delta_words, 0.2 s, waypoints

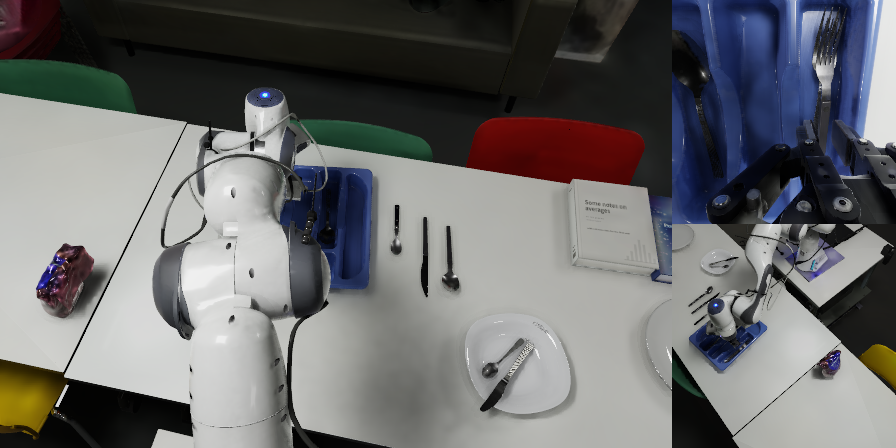R -144 1030 743, -4 100 2, -100 -4 8, 21. Camera 1110, 0 84 55, 100 0 0

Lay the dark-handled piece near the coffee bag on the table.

R left 9 down 4 away 7 tipnear 1 cw 1 tipright 1 close 1
